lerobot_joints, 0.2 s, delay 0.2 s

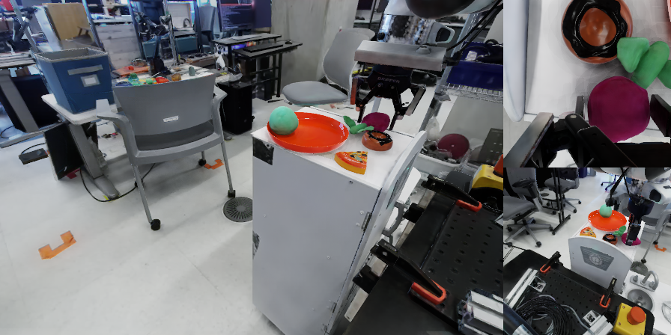R joints -12 12 0 -134 -1 147 65, 509 -100 22, 1 0 -100, 96 26 0, 65. Camera 300 470 265, 62 -54 -57, -66 -75 0
{"j1.pos": -11.6, "j2.pos": 12.4, "j3.pos": 0.3, "j4.pos": -134.0, "j5.pos": -1.4, "j6.pos": 146.7, "j7.pos": 64.6, "grip.pos": 74}

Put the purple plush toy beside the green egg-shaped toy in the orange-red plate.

{"j1.pos": -11.6, "j2.pos": 13.5, "j3.pos": 0.3, "j4.pos": -133.3, "j5.pos": -1.2, "j6.pos": 146.9, "j7.pos": 64.1, "grip.pos": 11}
